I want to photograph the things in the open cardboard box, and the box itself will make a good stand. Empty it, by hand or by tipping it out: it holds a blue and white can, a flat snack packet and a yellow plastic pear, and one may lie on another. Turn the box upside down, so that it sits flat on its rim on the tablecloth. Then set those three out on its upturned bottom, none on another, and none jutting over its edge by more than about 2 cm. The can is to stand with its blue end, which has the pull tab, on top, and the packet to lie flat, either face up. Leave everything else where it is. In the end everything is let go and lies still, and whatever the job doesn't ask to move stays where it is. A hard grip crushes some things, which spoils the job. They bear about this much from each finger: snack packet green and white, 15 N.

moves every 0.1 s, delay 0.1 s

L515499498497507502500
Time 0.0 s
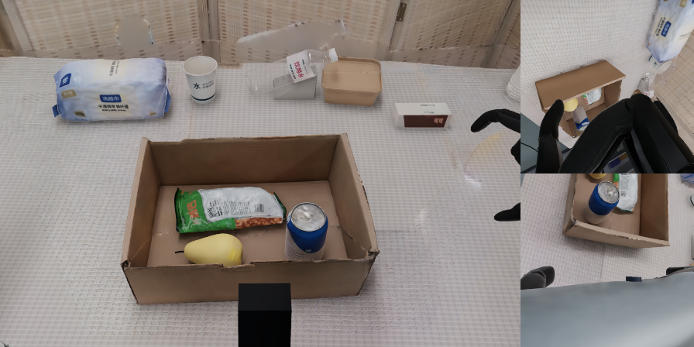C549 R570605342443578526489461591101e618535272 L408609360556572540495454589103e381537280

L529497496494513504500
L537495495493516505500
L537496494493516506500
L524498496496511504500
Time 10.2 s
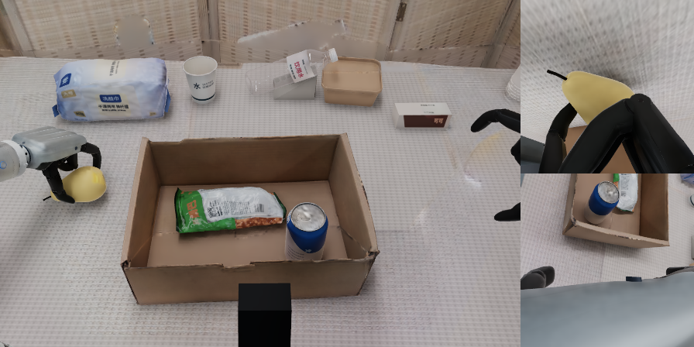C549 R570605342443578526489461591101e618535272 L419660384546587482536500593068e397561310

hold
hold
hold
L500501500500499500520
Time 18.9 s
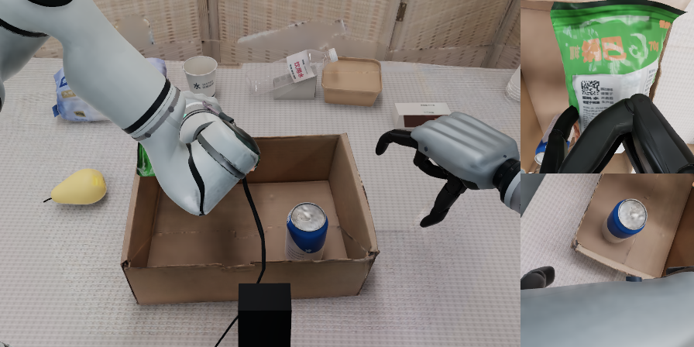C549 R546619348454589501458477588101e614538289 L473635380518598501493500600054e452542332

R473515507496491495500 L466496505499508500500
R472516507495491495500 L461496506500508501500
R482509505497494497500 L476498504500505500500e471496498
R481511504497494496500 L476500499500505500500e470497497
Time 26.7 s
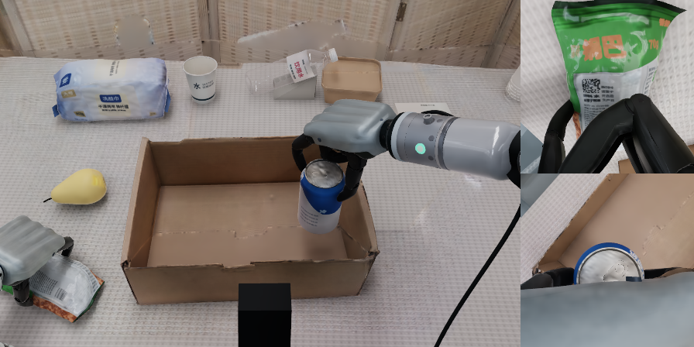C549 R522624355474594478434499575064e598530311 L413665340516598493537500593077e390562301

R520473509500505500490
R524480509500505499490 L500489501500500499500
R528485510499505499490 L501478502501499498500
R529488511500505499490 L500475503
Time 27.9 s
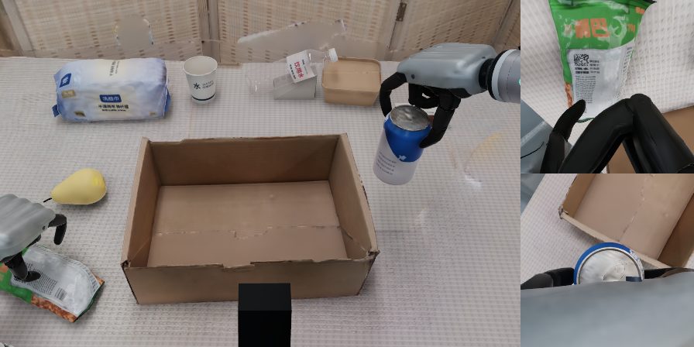C549 R553610369469593482450500586063e606519295 L417654343533594498529492595049e388554300

R524503508500503499490 L506500505501497493487
R529503511499504500490 L508499506501496491488
R538505514500504498490 L510499507502496490494
R521504507 L507500505502497493500
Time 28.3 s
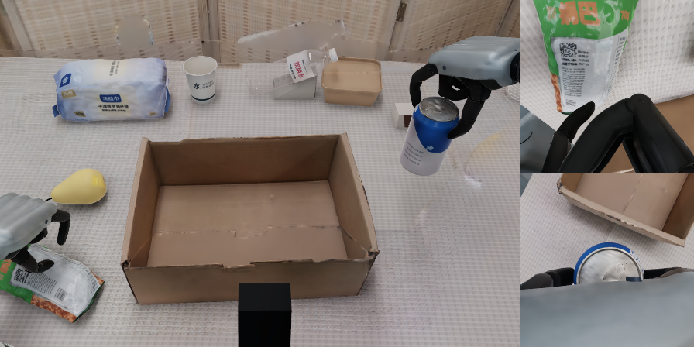C549 R564611373469594484455500589063e606520295 L420654345544590501523487596028e388557299

R521506508501503499490 L507500505502497493500
R526509511500505500490 L509499507502496490500
R534511512499506499490 L510499508502496490500
R529518509500505499490 L510500508502495490500
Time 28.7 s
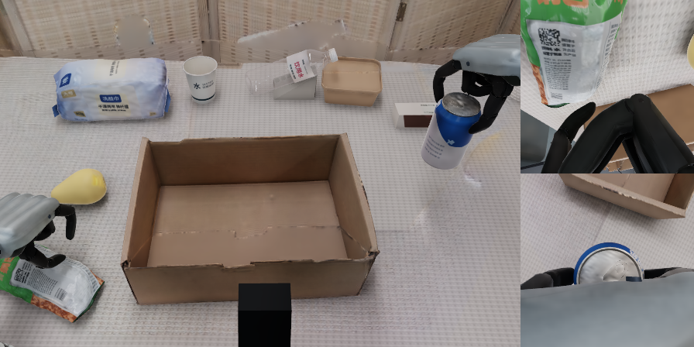C549 R574613378469594486459500591063e606523296 L423654348555583506516483597027e388561298

R523524509500505500490 L512499508502494488500
R520525506499505501490 L510500507501495489500
R518527506500505500490 L509500507502496490500
R514532504500505500490 L510499507502496490500
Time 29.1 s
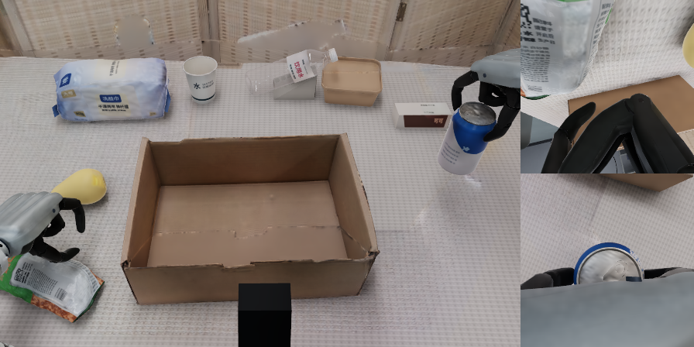C549 R583622382468594488465500594063e608531299 L428654351567573512506479598027e389566296

R512536503499506501490 L511499507502495490500
R508520503500504501490 L506499505501497494500
R507520502500503500490 L506500505501497492500
R508525504500503500490 L508500507502495490500
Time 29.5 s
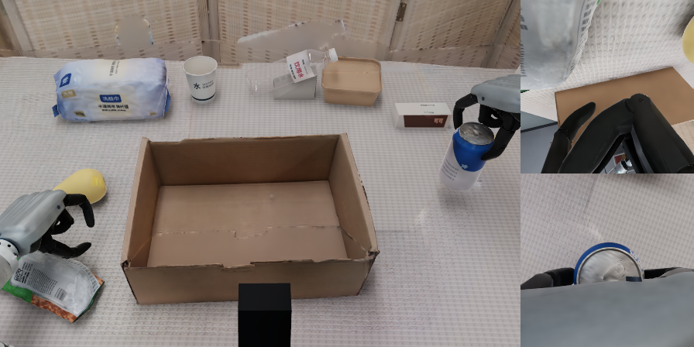C549 R587633383468594490470500595063e609541300 L431653353575564517498476597027e390570295

R507530501499504501490 L510500506502495490500
R506524500 L512502507502495490500
R504519500 L511504507502496490500
R503515500 L510504506501496491500
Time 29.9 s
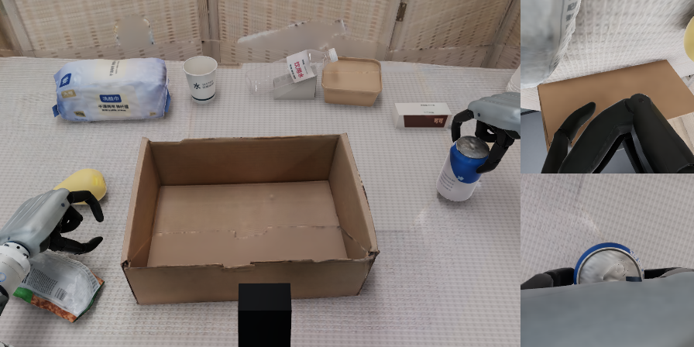C549 R589643384467594491473500596063e608550302 L435654355582552524488475596027e392576293

R502510499 L508504504501497495500
R502506499 L507505503501498496500
R501504499 L506505503501498496500
R501504498 L505504503501498497500
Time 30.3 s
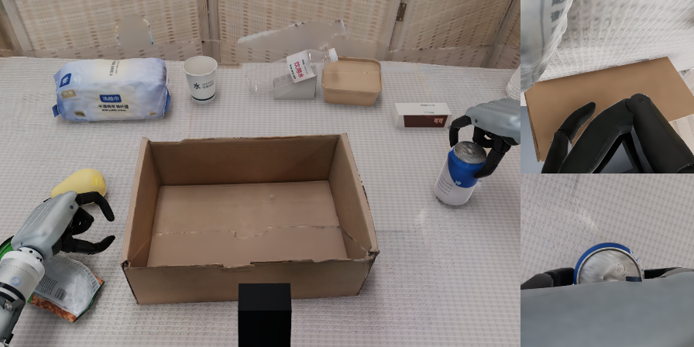C549 R589646385467594491473500596063e607553302 L438656357585545527483475595027e395581292

R501503498 L505504502
R502502499 L504505501
R502501499 L503505501
R502501499 L501503501
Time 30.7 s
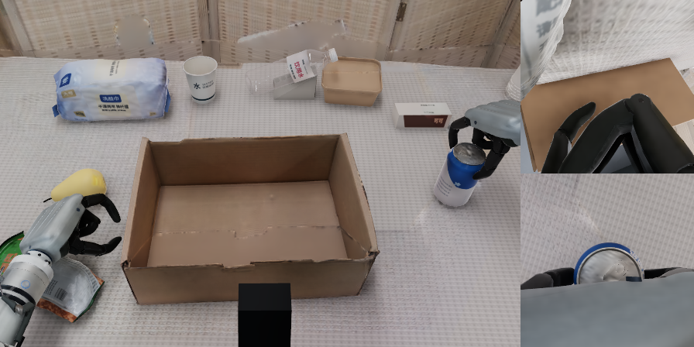C549 R589646384467594491473500596063e607553302 L440658357586543528481475595027e397584292

hold
hold
hold
hold
R500500500500501500525
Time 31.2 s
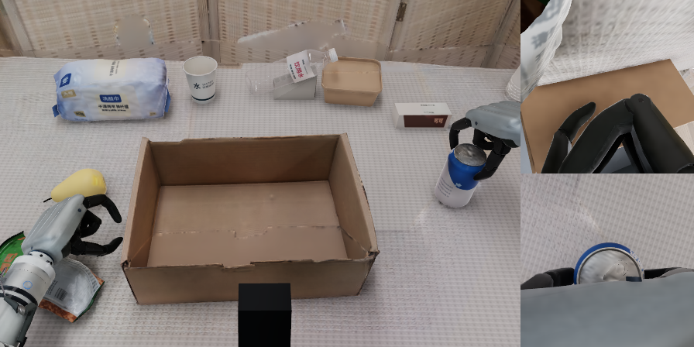C549 R589647384467594491473500596063e607553302 L441658358586543529481474595027e397585292

R500500500500501500525
R500500500500500500521
R501500500500500499506
hold
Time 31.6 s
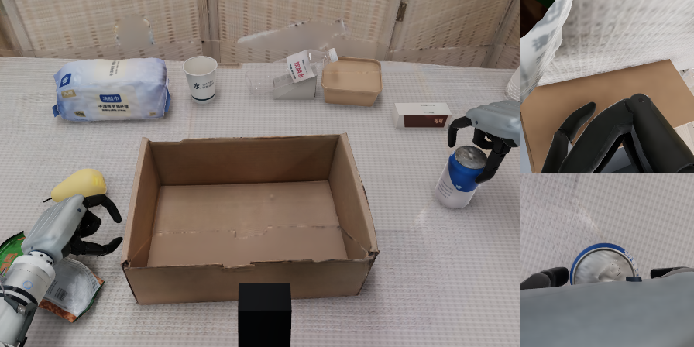C549 R589646384467594491474500597078e607554302 L440658358586543529481475595027e397585292

hold
hold
R500484499500500501500
R499468498500501502500
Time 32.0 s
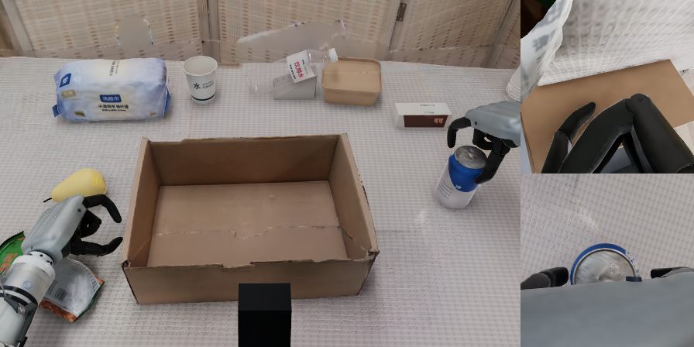C549 R589646384467594491474500597078e608552302 L440658358586543529481475595027e397585292

R491468495502502506460
R481477490503503510460
R473489484503504513466
R470492485504505514488
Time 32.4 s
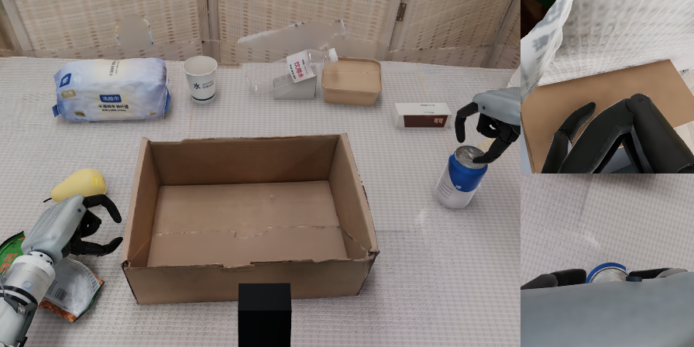C549 R585635381458590495477495597037e611546297 L440658358586543529481475595027e397585292

R475497488502504512494
R475499488502504512500
R471498486504505513500
R473500486503504512500
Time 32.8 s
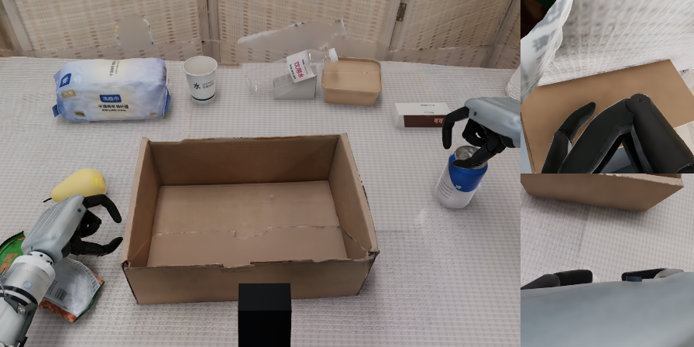C549 R574634375443582501485488598027e614550291 L440658358586543529481475595027e397585292

R476505488503504513500
R473510488504505515500
R478511488502503511500
R482515490503503511500
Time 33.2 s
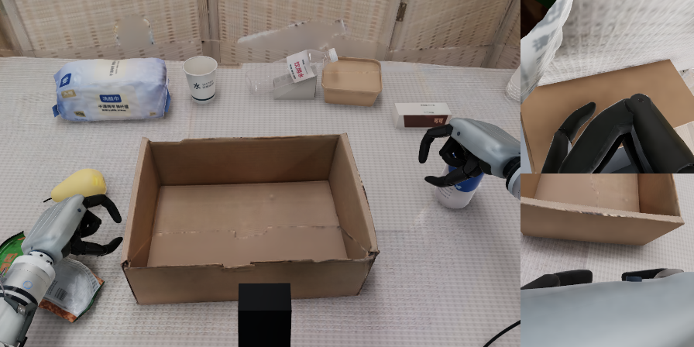C549 R564636370429570508493482598027e614561286 L440658358586543529481475595027e397585292

R481521490504505513500
R481522488502503510500
R484520492503503510500
R486521494504503510500
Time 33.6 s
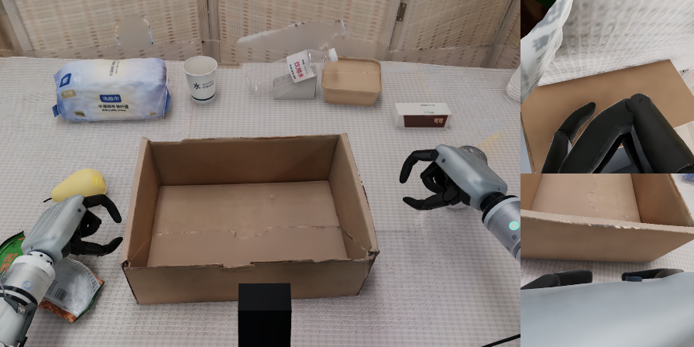C549 R557644366419557515502478597027e609575283 L440658358586543529481475595027e397585292

R482525490502502508500
R490512496502501504500
R492510497501501503500
R493510498501501504500
